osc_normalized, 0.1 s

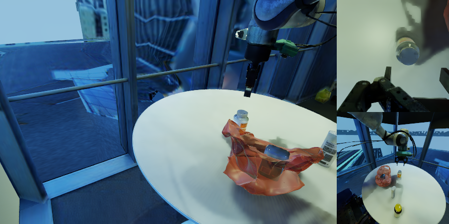R 708 -37 181, 0 -1 -100, -58 81 -1, 72. Camera 299 555 448, 74 -47 -48, -52 -85 4

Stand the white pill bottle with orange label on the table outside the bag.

done
